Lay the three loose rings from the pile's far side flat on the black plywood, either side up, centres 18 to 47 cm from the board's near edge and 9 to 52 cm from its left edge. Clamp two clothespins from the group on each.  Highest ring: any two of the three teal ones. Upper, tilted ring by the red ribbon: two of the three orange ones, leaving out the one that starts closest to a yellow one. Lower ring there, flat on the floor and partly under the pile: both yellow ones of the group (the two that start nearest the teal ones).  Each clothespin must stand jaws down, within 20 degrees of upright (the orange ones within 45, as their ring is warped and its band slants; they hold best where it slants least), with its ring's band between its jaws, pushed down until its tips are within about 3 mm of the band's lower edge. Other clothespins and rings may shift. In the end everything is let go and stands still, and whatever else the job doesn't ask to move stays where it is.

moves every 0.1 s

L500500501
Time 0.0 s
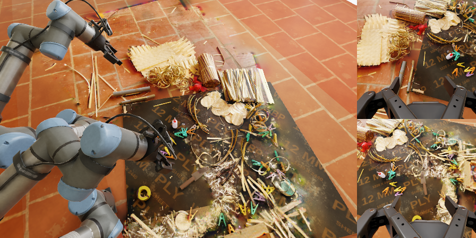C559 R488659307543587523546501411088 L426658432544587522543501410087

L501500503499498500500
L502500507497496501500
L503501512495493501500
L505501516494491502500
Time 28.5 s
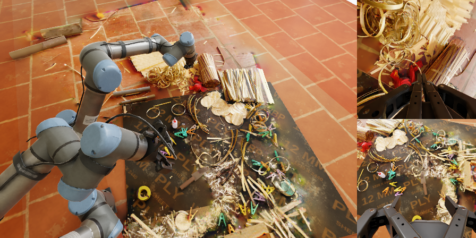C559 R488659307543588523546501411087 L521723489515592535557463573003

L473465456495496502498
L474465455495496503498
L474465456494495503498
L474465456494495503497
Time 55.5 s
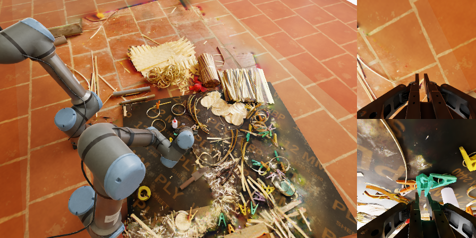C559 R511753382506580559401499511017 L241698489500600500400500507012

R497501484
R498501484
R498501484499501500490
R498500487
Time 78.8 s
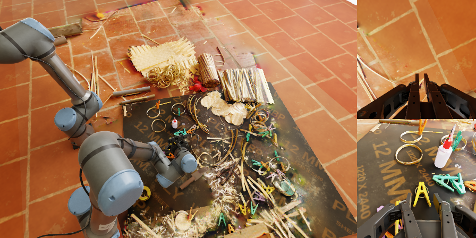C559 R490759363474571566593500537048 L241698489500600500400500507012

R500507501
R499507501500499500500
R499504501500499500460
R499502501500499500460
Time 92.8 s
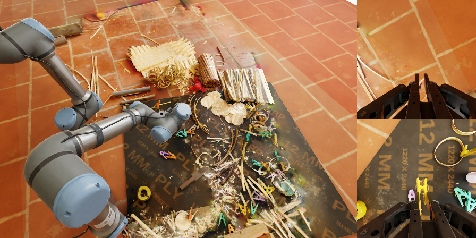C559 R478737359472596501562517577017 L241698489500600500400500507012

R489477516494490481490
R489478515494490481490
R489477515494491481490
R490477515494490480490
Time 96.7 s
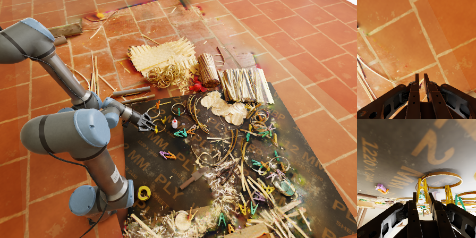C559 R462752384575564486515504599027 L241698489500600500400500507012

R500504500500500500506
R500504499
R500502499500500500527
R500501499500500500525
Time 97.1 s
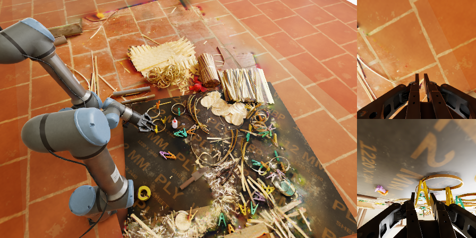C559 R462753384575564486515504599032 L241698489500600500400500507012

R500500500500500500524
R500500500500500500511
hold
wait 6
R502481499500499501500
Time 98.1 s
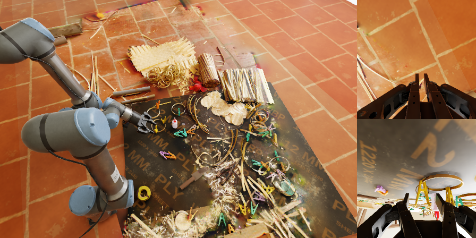C559 R462752384575564486515504599056 L241698489500600500400500507012

R504463499501499502500
R509462499503498509500
R513477498505497515500
R517487497506495519500
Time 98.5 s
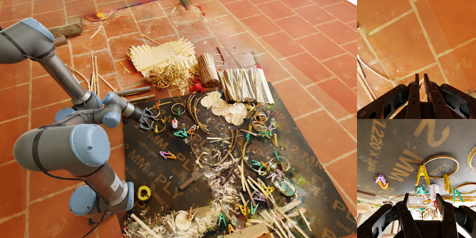C559 R465742383569572490513502599056 L241698489500600500400500507012

R518488496506495518500
R519488496506495518500
R519488496506495518500
R518487497507495519492
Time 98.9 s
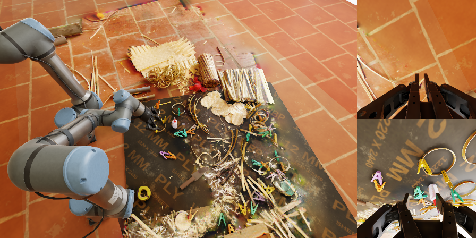C559 R472738382548588501505496600056 L241698489500600500400500507012

R518486497507495519492
R518486497506496519492
R519486497506495518500
R518487497506495518500
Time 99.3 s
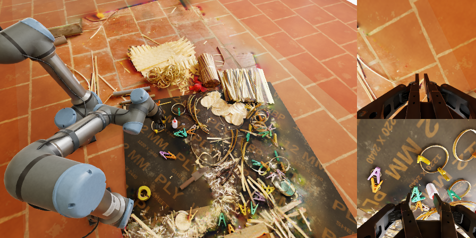C559 R479733380525596511501488599048 L241698489500600500400500507012

R518488496506495518500
R518487496506496519500
R518487496506496519500
R512492498504497512500
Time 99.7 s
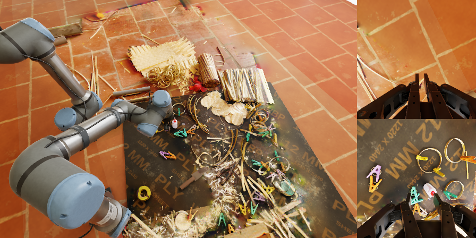C559 R484728379504598519500481598048 L241698489500600500400500507012

R505497499502498505500
hold
hold
hold
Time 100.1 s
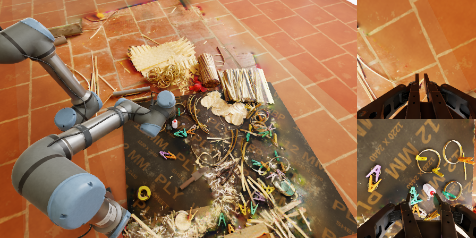C559 R485728379499598521499479598048 L241698489500600500400500507012

hold
R502504500499499502500
R505515499498497508500
R511530498499493517500
R516541496501491525500
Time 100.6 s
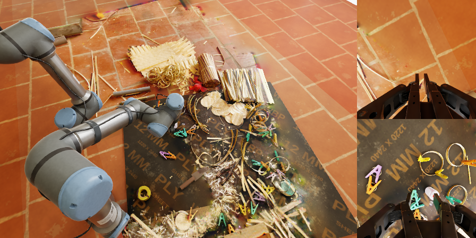C559 R488734378485597519496480598048 L241698489500600500400500507012

R522544495505491529500
R526542495510494530500
R529537494513497527500
R528530495513500521500
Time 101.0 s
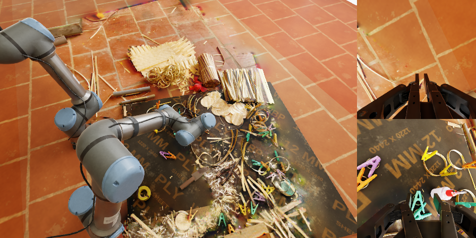C559 R497749376451582529499466594048 L241698489500600500400500507012

R520519496509501513500
R510509498505501506500
R502502499
hold
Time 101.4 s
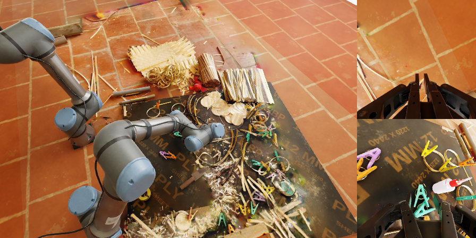C559 R501752376444576534502460592048 L241698489500600500400500507012

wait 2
R501505503499499502500
R503510505498498504500
R503511505498498504500
R502509504499498503500
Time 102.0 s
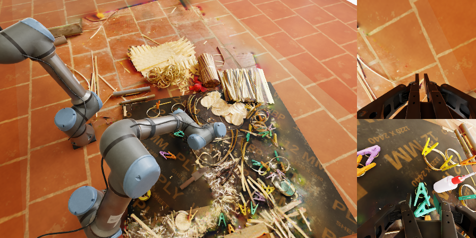C559 R502755377441574532502462593048 L241698489500600500400500507012

R502509504499498503500
R503509505499497503500
R502508505499498503500
R501506504
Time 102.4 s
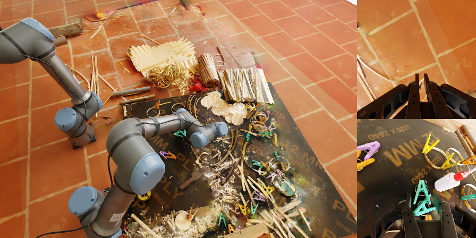C559 R503758378437572529501463593048 L241698489500600500400500507012

R501506503499499502500
R501504502500499501460
R500502501500499501460
R499500501500500500460
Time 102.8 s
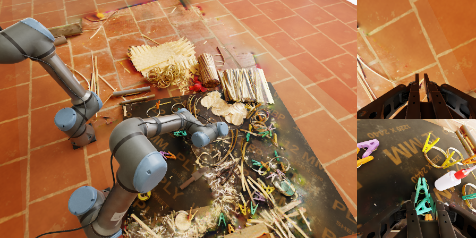C559 R503759379436571529501463593024 L241698489500600500400500507012

R500500500500500500469
R500501500500500500483
R500500500500500500484
R500500500500500500484
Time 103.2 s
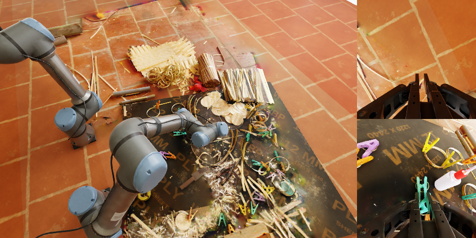C559 R503759379436572529501463593017 L241698489500600500400500507012

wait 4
R500484500499501498490
R500468500498502496490
R500467500495506489490
R501480500493508485490
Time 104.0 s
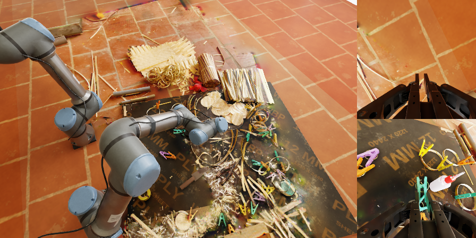C559 R503751378444578528502467594017 L241698489500600500400500507012

R501489501492510482490
R502489501492510482490
R501488501492510482490
R502488500492510482490
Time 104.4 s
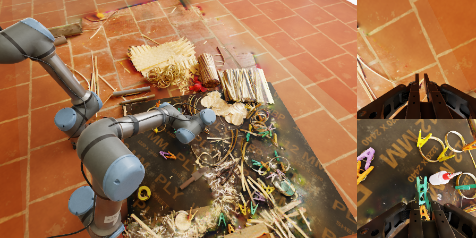C559 R504747378467591525508477597017 L241698489500600500400500507012

R502488500492510482490
R502488500492510482490
R501488501492510482490
R501488501492510482490
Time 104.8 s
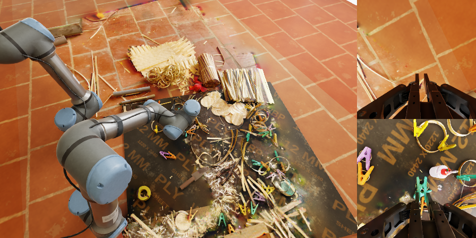C559 R504744378488598518515484598017 L241698489500600500400500507012

R501488500492510482490
R502488500492510482490
R501488500493509482490
R501487500493509482490
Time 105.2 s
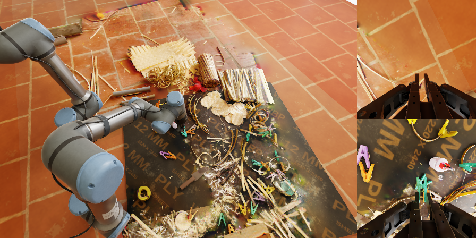C559 R505740378515599506525490596017 L241698489500600500400500507012

R501487500493510482490
R501487500492510482490
R501488500492510483490
R501488500492510483490
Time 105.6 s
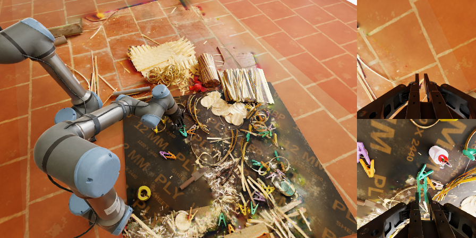C559 R506735377537593492535494593017 L241698489500600500400500507012

R501488500492510482490
R501487501492510482490
R501487500492510482490
R501488500493510482490
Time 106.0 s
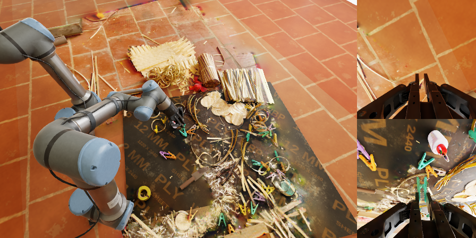C559 R506731377555580477546494589017 L241698489500600500400500507012

R500492500495506488490
R500497501498502495490
hold
hold
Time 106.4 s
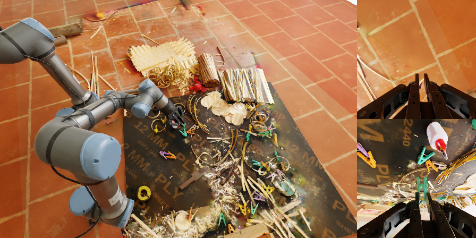C559 R506729377560575473548494587017 L241698489500600500400500507012

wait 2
R500500506
R502500520500501499490
R503502541499502498490
R503505559498503497490
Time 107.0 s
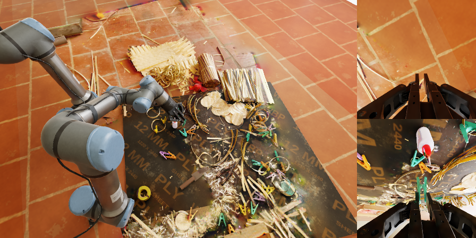C559 R507730386560574471549494587017 L241698489500600500400500507012

R501509572497503496490
R499513579498503495490
R496518581498503494490
R493522577498503494490
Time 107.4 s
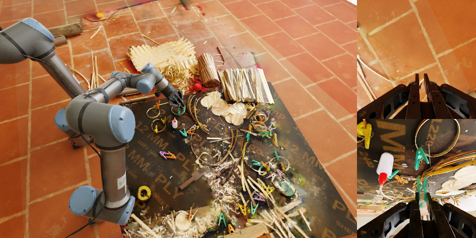C559 R507735415564569466552493585017 L241698489500600500400500507012

R491525569497502495490
R491524558498502495490
R492520544499501496490
R494513527500501497490
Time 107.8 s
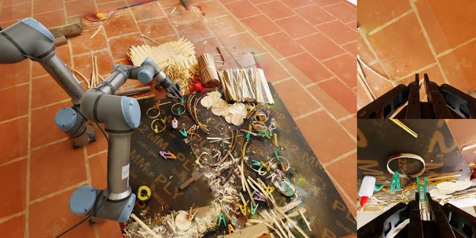C559 R504742434567565463554492584017 L241698489500600500400500507012

R497506511
R499502503
hold
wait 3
R499505501
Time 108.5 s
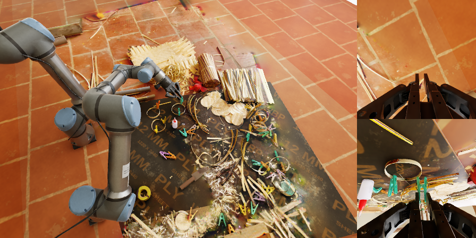C559 R503744436567564463554492584017 L241698489500600500400500507012

R499510501
R499512501
R500511501
R500509500
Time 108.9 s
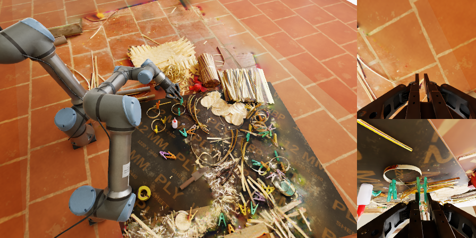C559 R503748437567564463554492584017 L241698489500600500400500507012

R500508500
R500506500
R499506500499499500490
R499504500499499500514
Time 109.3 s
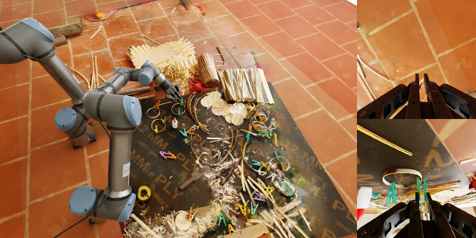C559 R503750437567564463554492584017 L241698489500600500400500507012

R500502500500499500508
R500503500500500500512
R500504499
R500504499500500500506
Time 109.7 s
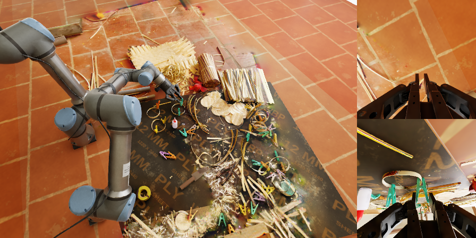C559 R503751437568564464553492584028 L241698489500600500400500507012

R500504500
R500503500500500500528
R500501500499500500525
R500500499499500500524
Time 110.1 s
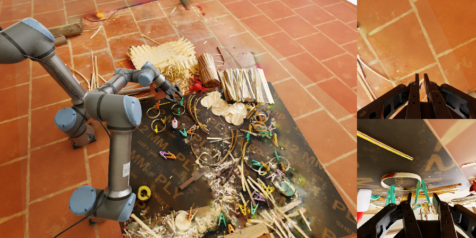C559 R503752437568564463553492584050 L241698489500600500400500507012

R500500500500500500512
hold
hold
hold
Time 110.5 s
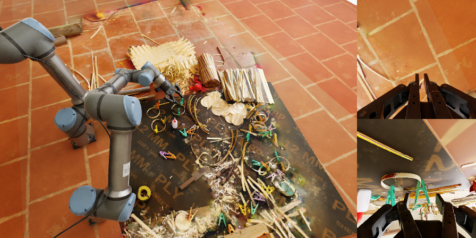C559 R503752437568564464553492584056 L241698489500600500400500507012

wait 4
R501480498500499501500
R502461496501499502500
R505460488504495508500
R507475482506492514500
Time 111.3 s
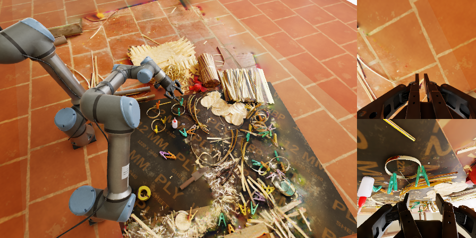C559 R504741435565569468550492586056 L241698489500600500400500507012

R509484478507489517500
R509484478507490517500
R509484477507490517490
R509484477507490517490
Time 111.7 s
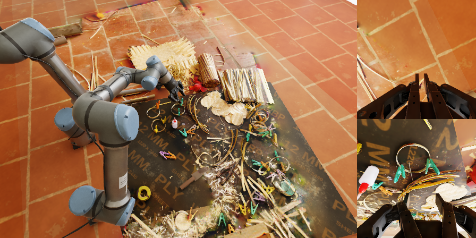C559 R507736426551584483540494591051 L241698489500600500400500507012

R509484477508489517491
R509484477508490517500
R509484477508490517500
R509484477507490517500
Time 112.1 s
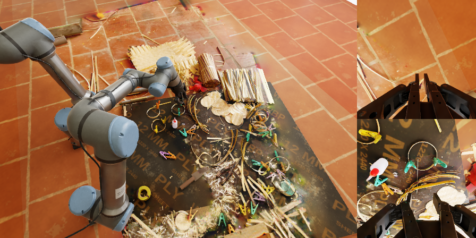C559 R509730418532595498529492595046 L241698489500600500400500507012

R509484477507489517500
R509483477507489517500
R506490485505493510500
R503495494502498504500
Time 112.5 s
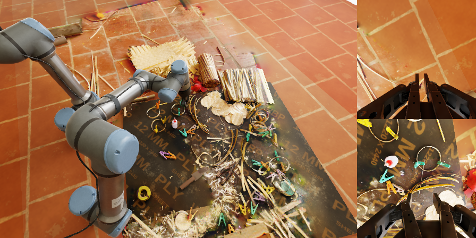C559 R512725411515599508520489597046 L241698489500600500400500507012

hold
hold
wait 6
R501502499500499501500
R502507495499497504500
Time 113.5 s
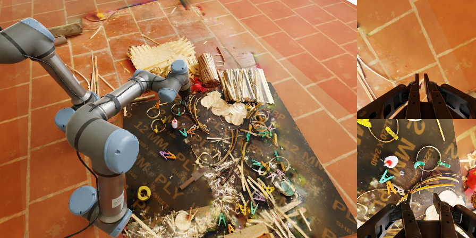C559 R512725411514599508520490597046 L241698489500600500400500507012

R503515489497494508500
R505523482496491512500
R506528478496488515500
R507531474497487519500
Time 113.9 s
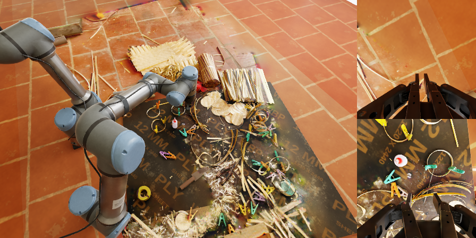C559 R513734405498600504509496600046 L241698489500600500400500507012

R506531471498486522500
R506531469501486524500
R505528468505486525500
R506525469508488525500
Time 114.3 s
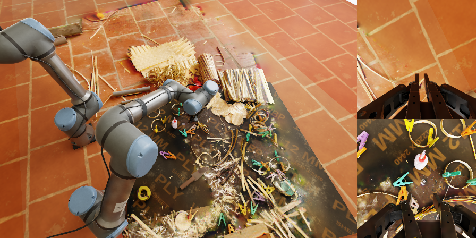C559 R515745394467594504492493599046 L241698489500600500400500507012

R507520471511490524500
R508517474513493523500
R510513476514495521500
R511509479515497518500
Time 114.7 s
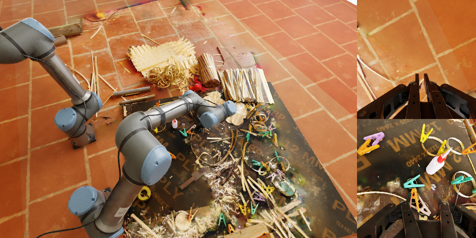C559 R518750385442580514488474596046 L241698489500600500400500507012

R511506482515498514500
R510504486513500511500
R509503490510501508500
R506502494506501505500
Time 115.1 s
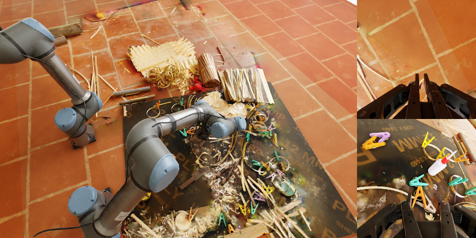C559 R522752380432568526492458591046 L241698489500600500400500507012

R503501497503500503500
hold
hold
hold
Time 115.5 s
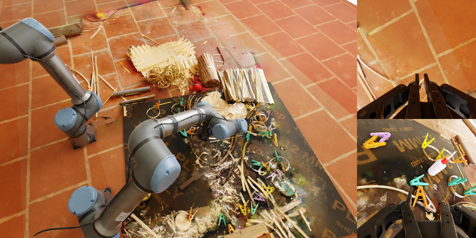C559 R522752380430567526493457590046 L241698489500600500400500507012

hold
R500506502498501499500
R500511504496502499500
R499511505496502499500
R499510504497501499500
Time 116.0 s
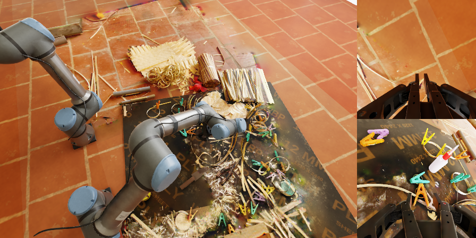C559 R522755381432569526494460591046 L241698489500600500400500507012

R499510504497501499500
R499510505497501499500
R499509504497501500500
R499507503
